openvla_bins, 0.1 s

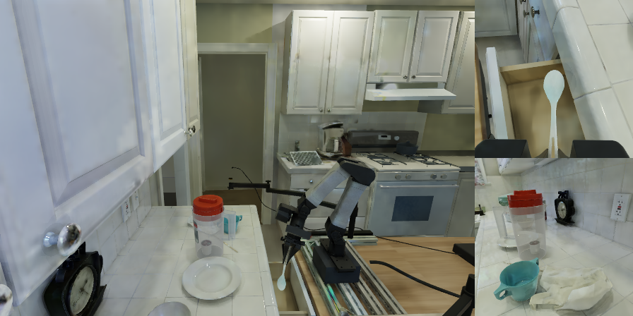R 196 425 998, -35 87 -36, -94 -30 18, 9. Camera 871, 0 -97 -26

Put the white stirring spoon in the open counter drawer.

125 134 130 129 124 129 17
